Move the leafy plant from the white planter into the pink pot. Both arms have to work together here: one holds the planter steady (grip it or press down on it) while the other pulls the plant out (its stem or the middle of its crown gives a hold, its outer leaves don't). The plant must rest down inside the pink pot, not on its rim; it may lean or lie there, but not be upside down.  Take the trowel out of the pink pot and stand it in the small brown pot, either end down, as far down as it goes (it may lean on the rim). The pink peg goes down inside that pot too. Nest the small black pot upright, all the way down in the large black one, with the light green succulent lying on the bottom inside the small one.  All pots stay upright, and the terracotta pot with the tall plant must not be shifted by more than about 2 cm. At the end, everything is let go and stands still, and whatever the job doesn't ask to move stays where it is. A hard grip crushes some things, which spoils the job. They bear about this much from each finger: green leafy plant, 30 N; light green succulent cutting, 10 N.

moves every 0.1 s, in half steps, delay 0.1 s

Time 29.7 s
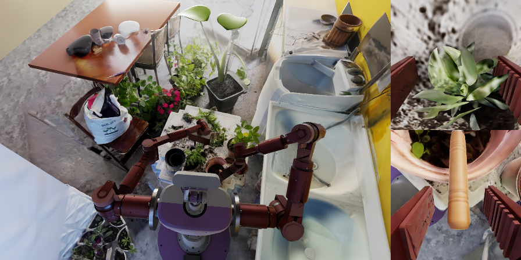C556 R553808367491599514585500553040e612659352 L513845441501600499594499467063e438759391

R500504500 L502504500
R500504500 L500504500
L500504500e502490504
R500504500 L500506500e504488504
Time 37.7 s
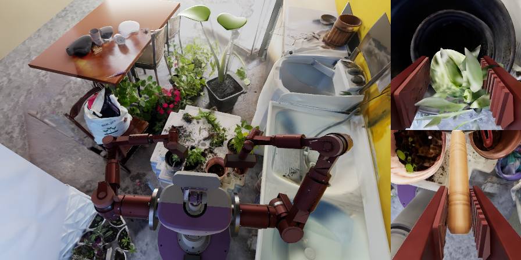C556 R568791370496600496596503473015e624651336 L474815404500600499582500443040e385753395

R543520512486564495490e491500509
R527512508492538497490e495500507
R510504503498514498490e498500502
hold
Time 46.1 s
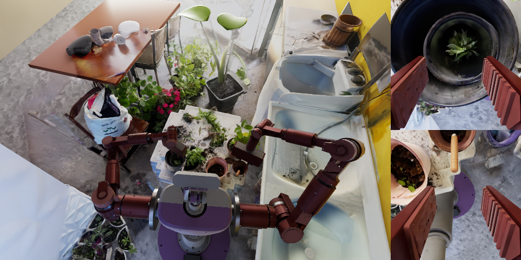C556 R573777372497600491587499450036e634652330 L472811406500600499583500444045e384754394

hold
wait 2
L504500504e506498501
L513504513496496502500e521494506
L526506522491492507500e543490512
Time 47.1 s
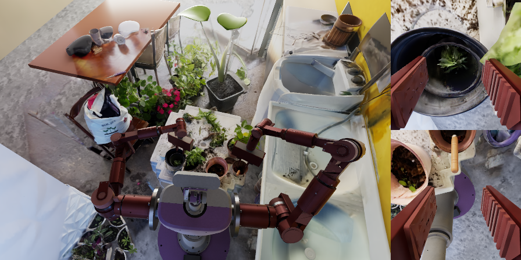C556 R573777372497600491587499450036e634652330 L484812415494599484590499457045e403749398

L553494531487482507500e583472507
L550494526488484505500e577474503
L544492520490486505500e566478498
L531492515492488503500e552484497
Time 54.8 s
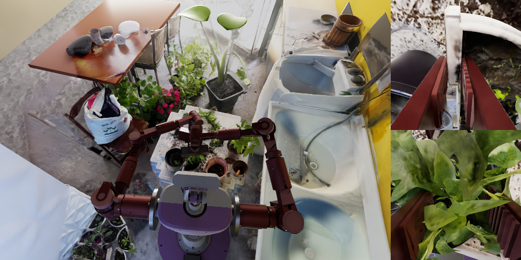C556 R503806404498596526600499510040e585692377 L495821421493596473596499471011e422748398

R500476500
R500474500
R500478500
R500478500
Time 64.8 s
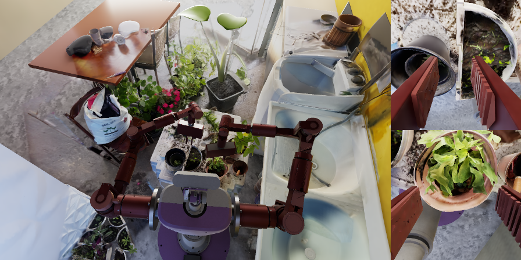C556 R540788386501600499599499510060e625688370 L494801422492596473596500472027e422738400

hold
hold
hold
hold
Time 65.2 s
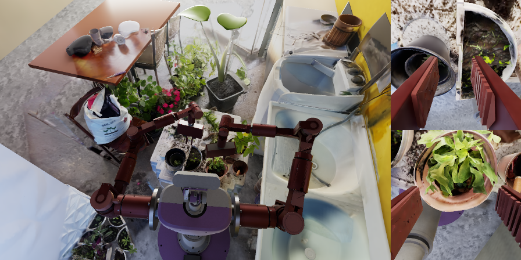C556 R540788386501600499599499510060e625688370 L494801422492596473596500472027e422738400

hold
hold
hold
hold
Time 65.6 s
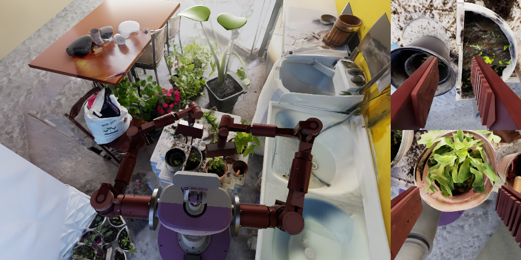C556 R540788386501600499599499510060e625688370 L494801422492596473596500472027e422738400

done
